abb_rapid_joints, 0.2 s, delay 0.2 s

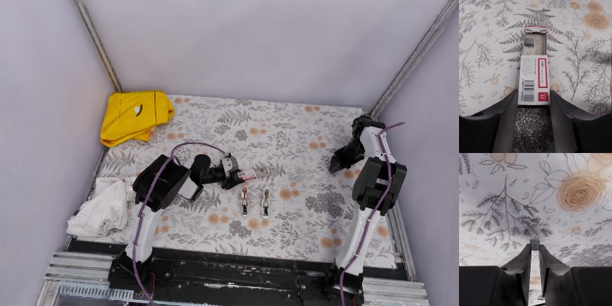R joints -12 139 117 -71 -2 45, 434 -364 26, -2 4 -100, -84 -54 -1, 12. L joints -26 128 49 63 43 10, 378 3 18, 33 -92 -22, -94 -34 -1, 37. Camera -106 25 987, 52 3 -86, 8 -100 2
T_ROB_R: MoveAbsJ [-12.3,139.5,117.2,-70.6,-2.2,45.0], vmax, fine, tool0;
T_ROB_R: g_MoveTo 11.5;
T_ROB_L: MoveAbsJ [-25.7,128.3,48.9,63.0,43.2,10.1], vmax, fine, tool0;
T_ROB_L: g_MoveTo 37.0;

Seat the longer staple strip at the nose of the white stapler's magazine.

T_ROB_R: MoveAbsJ [-9.6,130.1,107.9,-65.9,-0.7,44.1], vmax, fine, tool0;
T_ROB_R: g_MoveTo 9.0;
T_ROB_L: g_MoveTo 34.6;
